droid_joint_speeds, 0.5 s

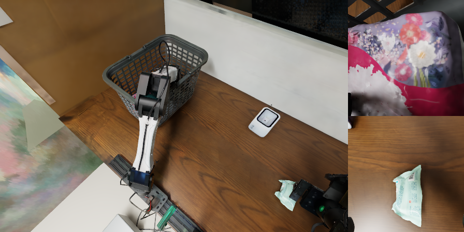R joints 7 67 49 -33 1 3, 317 -214 178, 63 5 -78, 9 -100 1, 97. L joints 25 133 102 -65 -39 -44, 338 528 66, -33 56 -76, 83 -22 -52, 96. Camera -30 69 755, 44 36 -83, 63 -78 0

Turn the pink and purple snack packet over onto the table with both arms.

[0.01, 0.00, 0.00, 0.00, 0.01, 0.01, 0.01, 0.00, -0.01, -0.02, 0.02, -0.01, 0.01, 0.44]
